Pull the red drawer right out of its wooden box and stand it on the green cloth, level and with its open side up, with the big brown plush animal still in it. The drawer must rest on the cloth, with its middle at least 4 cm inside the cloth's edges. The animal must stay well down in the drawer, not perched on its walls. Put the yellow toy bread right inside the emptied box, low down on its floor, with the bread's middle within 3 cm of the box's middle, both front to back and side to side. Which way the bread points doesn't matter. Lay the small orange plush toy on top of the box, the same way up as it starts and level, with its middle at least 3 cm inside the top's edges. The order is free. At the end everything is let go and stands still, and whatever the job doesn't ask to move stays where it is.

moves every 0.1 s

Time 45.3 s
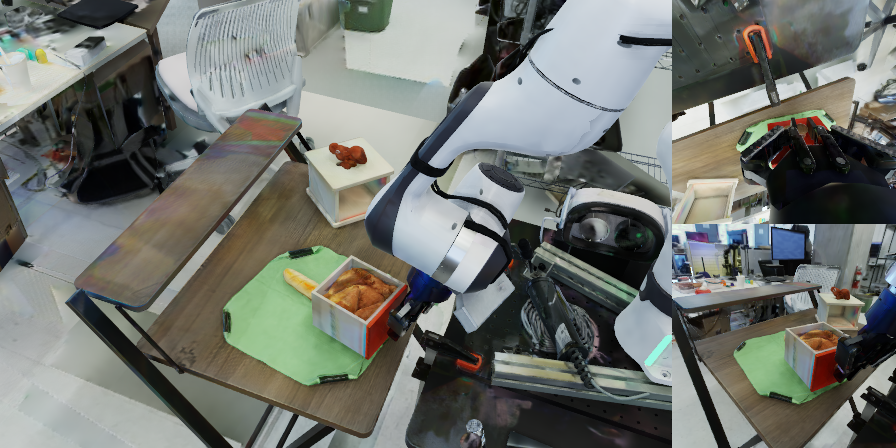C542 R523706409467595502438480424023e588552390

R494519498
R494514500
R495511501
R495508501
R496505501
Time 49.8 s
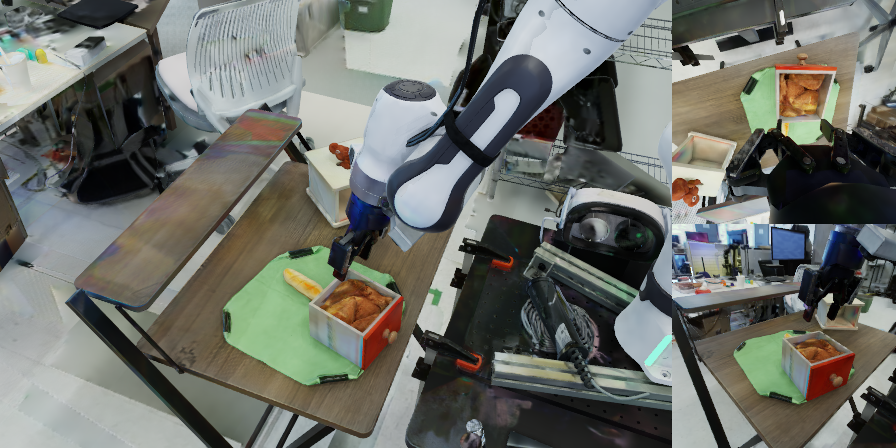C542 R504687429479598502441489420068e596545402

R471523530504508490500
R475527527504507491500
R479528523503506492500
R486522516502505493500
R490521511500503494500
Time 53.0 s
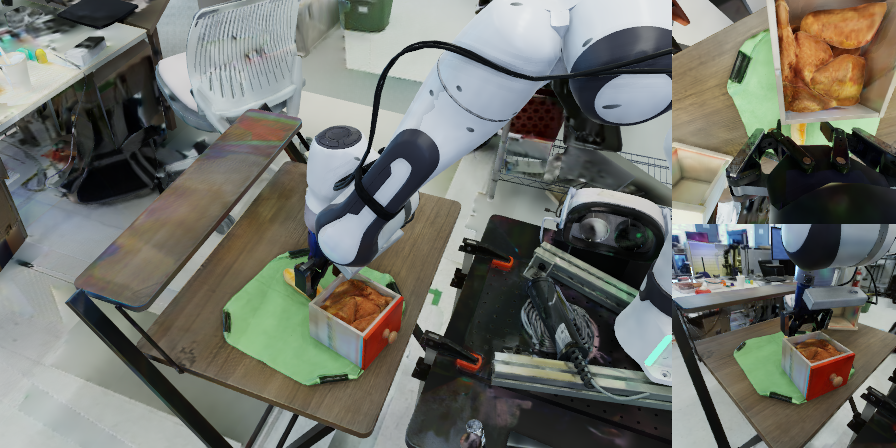C542 R492713441493600507432500427068e569567397

R492524505
R492518505502500502500
R492511504502500502500
R493507503502500503500
R494503502502500503500
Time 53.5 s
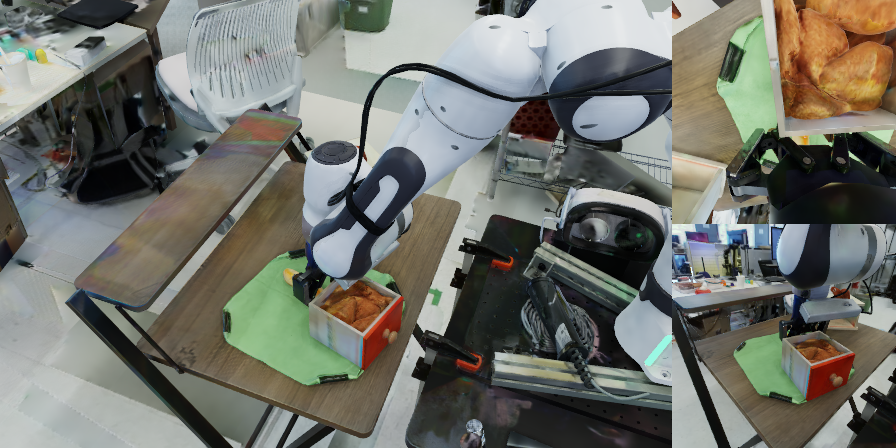C542 R492719442494600507432501427068e566571398

R495501502501500503500
R496500502501500502460
R496500502501500502460
R497500502501500502460
R497500502501500502460
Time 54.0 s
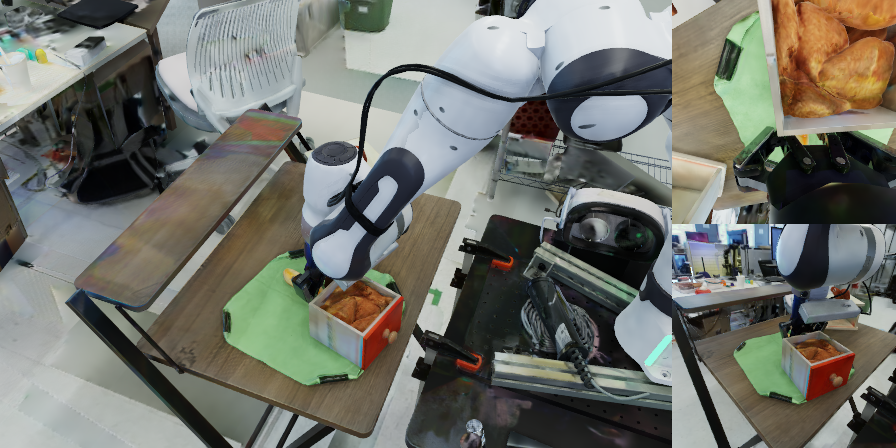C542 R491719442492599507432500427046e565572398

R499500501501500501460
R500500501501500501463
R501500500501500500471
R502501500500500500473
R502500499500500500473
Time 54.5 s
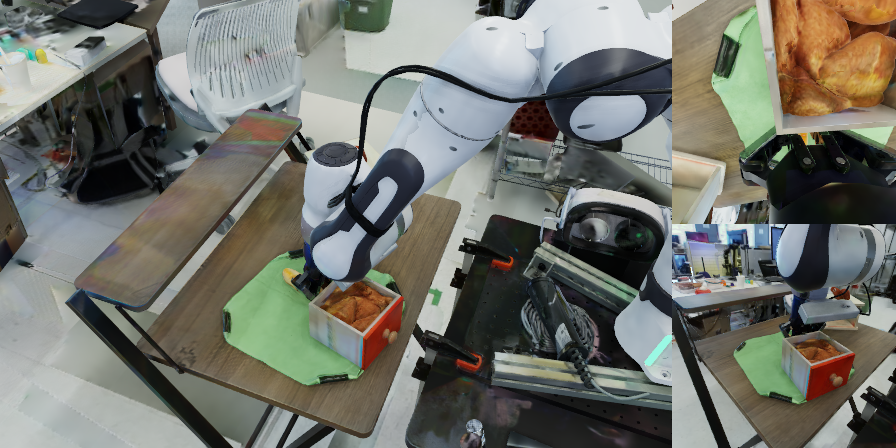C542 R490719442491599508432500427027e565572399

R502500499500500500473
R502500499
R502500499
R502500500
R502500500
R506486505500502500490
R510472511500503500490
R520467521500506500490
R528465527501509500490
R529469522500509500490
R533477523500510501490
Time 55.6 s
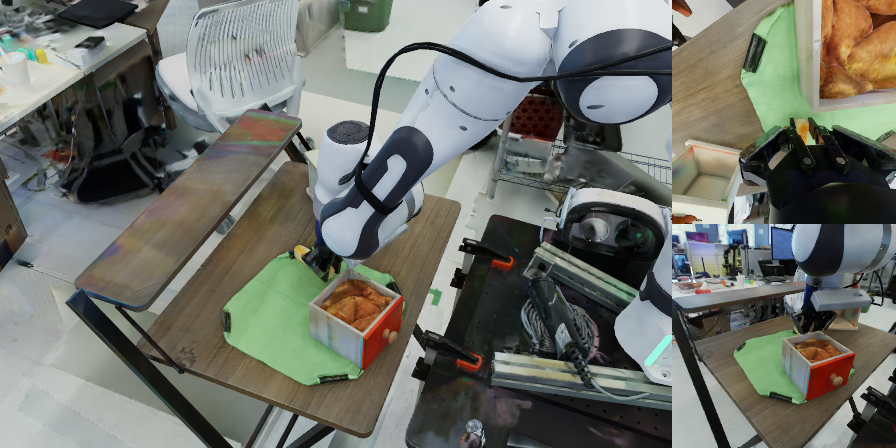C542 R496712452491599511427501431027e569567400

R535483523501511501490
R536486525502512502490
R536490528503513503490
R536492530503513504490
R535494530503513504490
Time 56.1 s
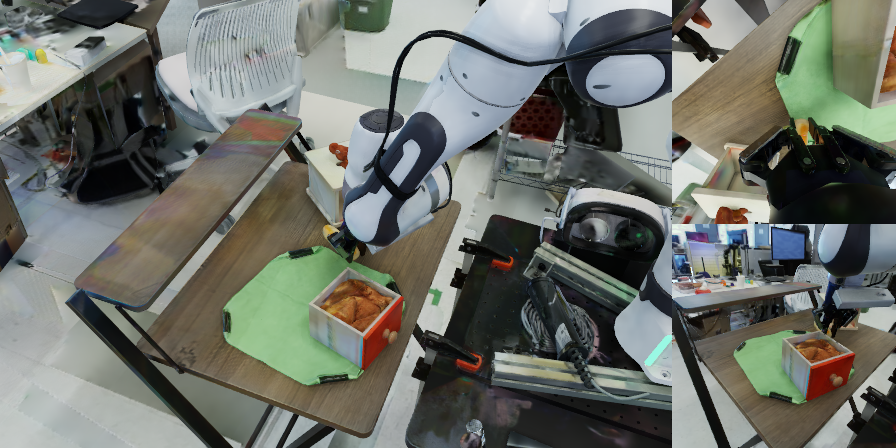C542 R508711463490598517419502442027e571564403

R533495533504513505490
R530495534504512505490
R522494526503509505490
R516495527504507506490
R510494530506506507490
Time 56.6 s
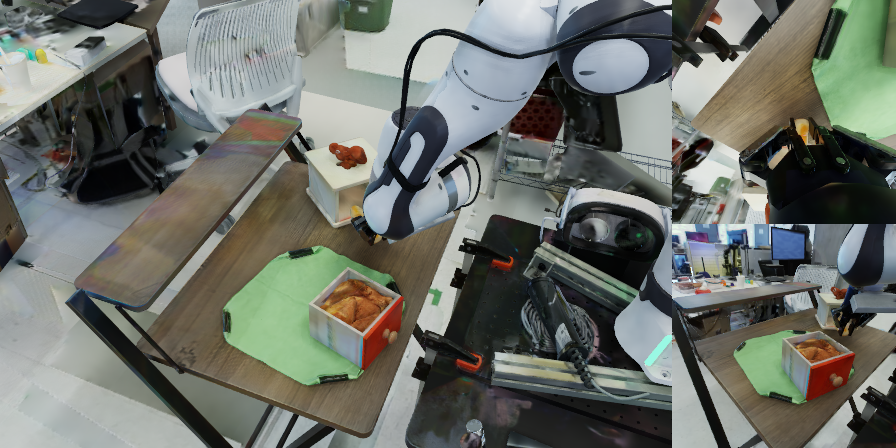C542 R519712476489596526412502453027e571564408

R503494532508504507490
R497495534509503507490
R491496533510501506490
R487499533510500506490
R483501532510500506490
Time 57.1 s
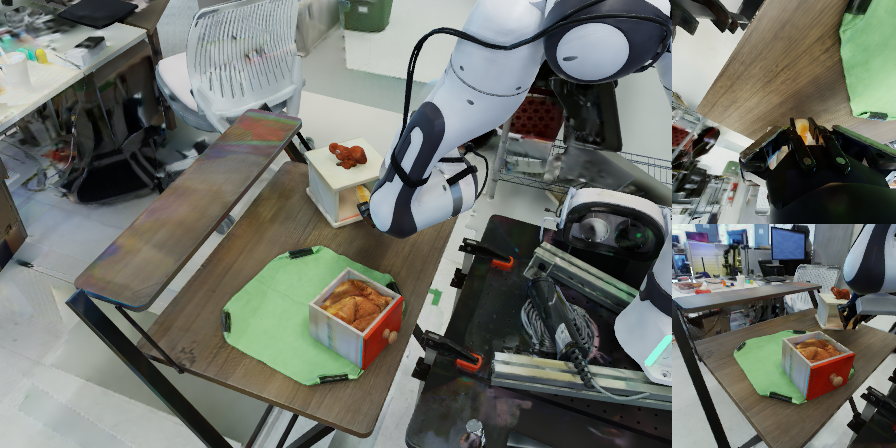C542 R521711487483592536410501457027e571566415

R480502532510499506490
R479502531509499505490
R478503529508499504490
R478503527507498504490
R477503525507498504490
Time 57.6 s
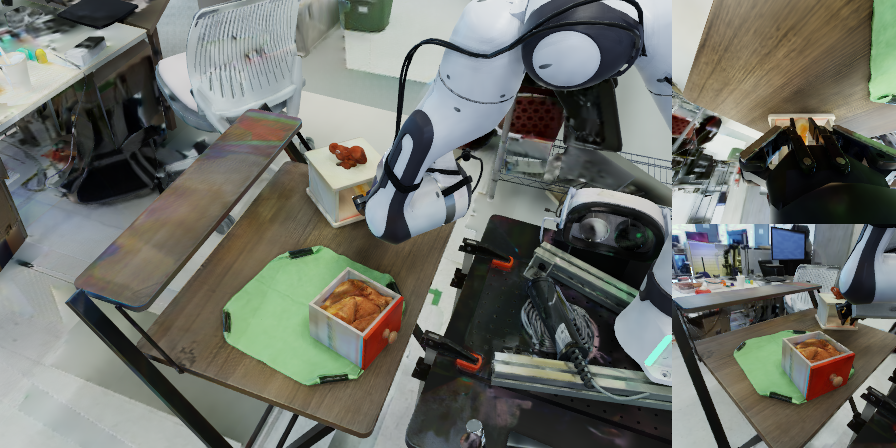C542 R518711497479586547409501458027e568571421

R479504522506498504490
R480506521505498503490
R481507518503498503490
R481508516502498502490
R482507513
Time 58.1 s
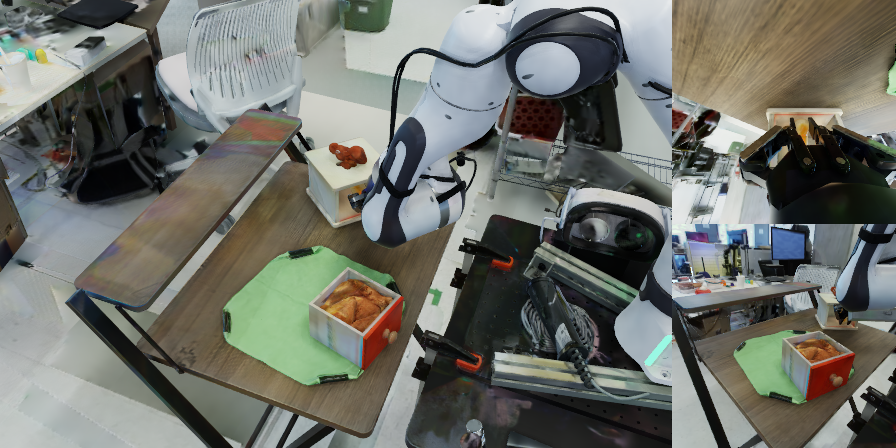C542 R515713503477583551410501457027e565576424

R483507512
R484505509
R486504508
R487503506
R487501505
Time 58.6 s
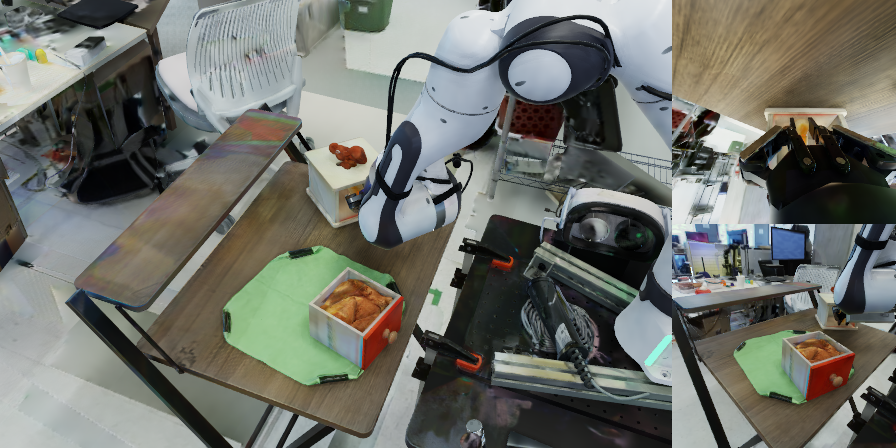C542 R514715505477582552410502457027e564578425

R488500504
R488500504
R490500503500500502515
R494501502500500502515
R497502501500500501515
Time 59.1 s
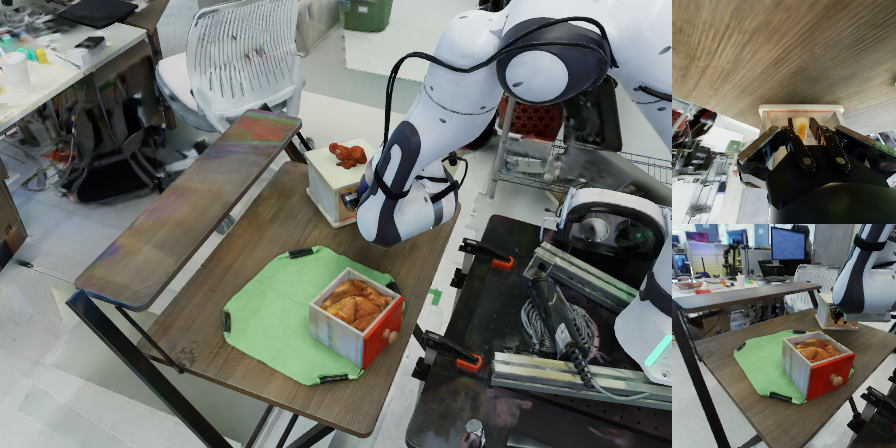C542 R511714506475582552410500456034e564579426

R499501500500500500508e499501497
hold
hold
R501498500
R501498500
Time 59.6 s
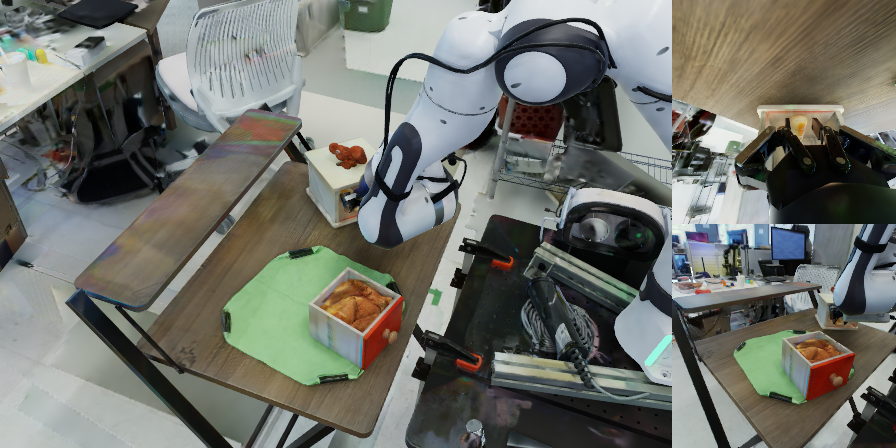C542 R510715506475582551410500456042e564579426

hold
R501500498
R502501498
R507496489
R511490481
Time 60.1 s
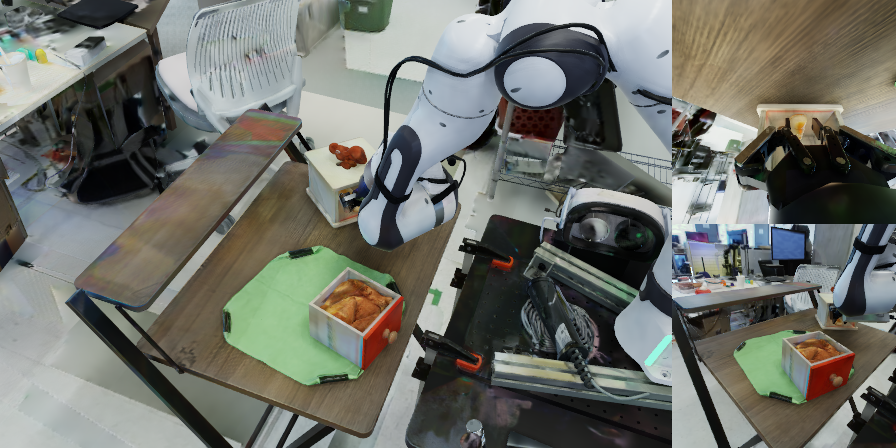C542 R510715505475582552410501456042e564579424

R517482471496500498500
R521473463493501498500
R523465459490501497540
R525462457487501495540
R522465462487501495540
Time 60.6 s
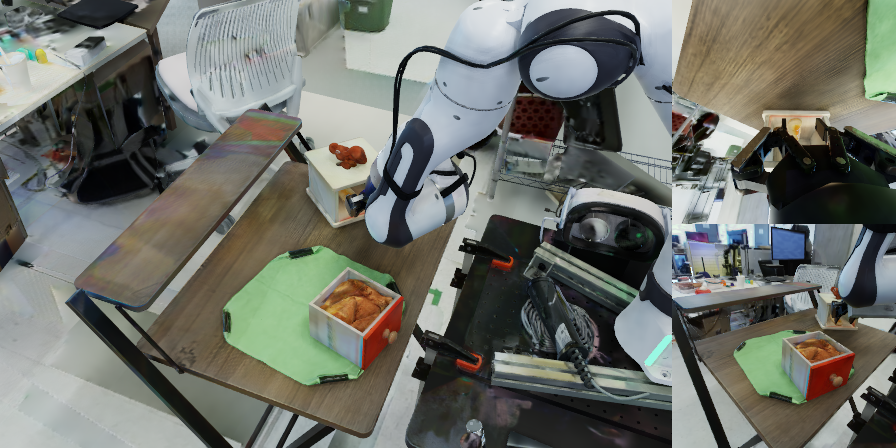C542 R515709496479586547410501456058e567571417

R519470468489500496534
R515479476492500498525
R513488484495499499516
R512494490496499499507
R510496493497499499500
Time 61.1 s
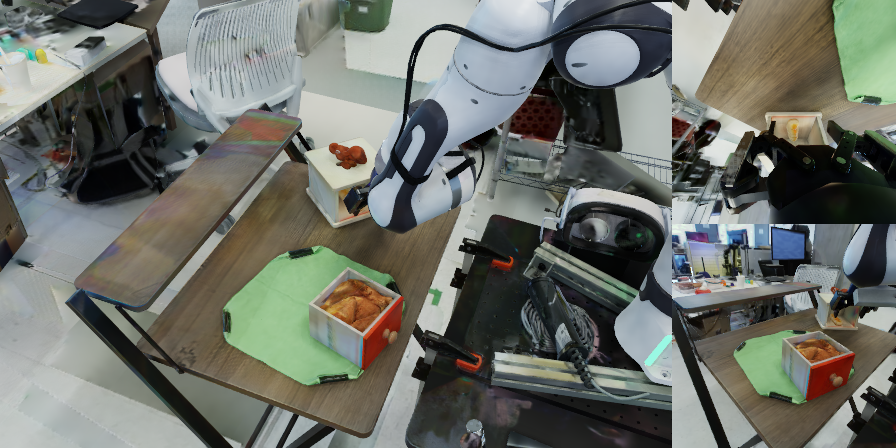C542 R517704490481589542410501457087e572564411

R508496494497499499500
R506495495
R504494495
R502495496
R501496497
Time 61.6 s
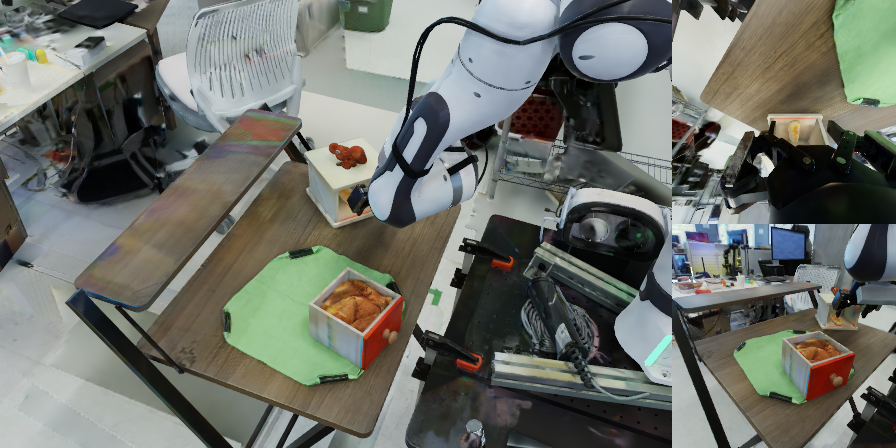C542 R519703489481590540410500457087e573562411

R501499498
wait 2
R499502501
R499502501
R498502501
R498502501
R498502501
R498502501
R498502501
R498502501
R499501502
R499501502
R499501502
R499501502
R498501502
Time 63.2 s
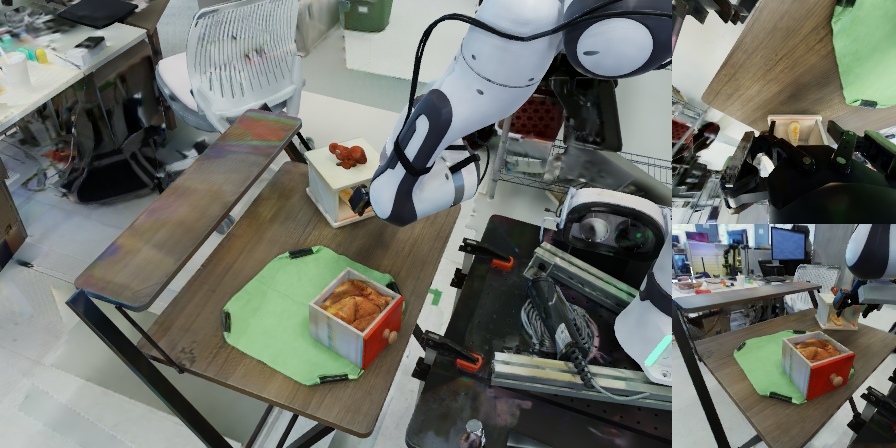C542 R519703488481590539410500456087e574562411

R498500502
R499500502
hold
hold
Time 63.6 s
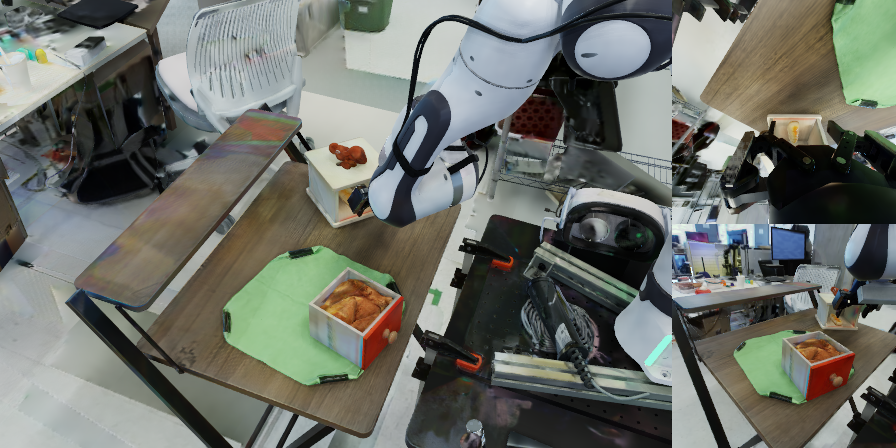C542 R519703488481590539410500456087e574562411

done
